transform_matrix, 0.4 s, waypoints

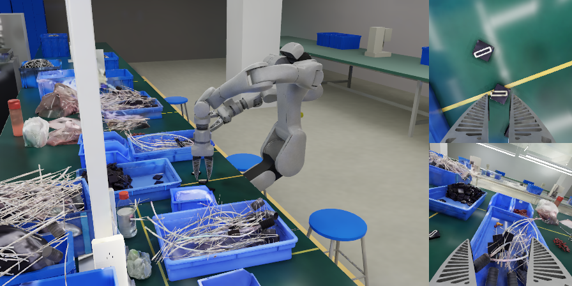R 359 -271 172, 92 -4 -39, 9 -95 30, 118. L 472 70 33, 0 1 -100, -94 35 0, 44. Camera 1009 1682 821, -33 -88 -34, -94 35 0
right matrix: 0.379 0.091 0.921 0.359 0.315 -0.948 -0.035 -0.271 0.870 0.303 -0.388 0.172; gripper: 0.118
left matrix: -0.346 -0.938 0.001 0.472 -0.938 0.346 0.005 0.070 -0.005 0.001 -1.000 0.033; gripper: 0.044

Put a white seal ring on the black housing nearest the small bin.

left matrix: -0.345 -0.939 -0.004 0.495 -0.939 0.345 -0.002 0.104 0.003 0.003 -1.000 0.083
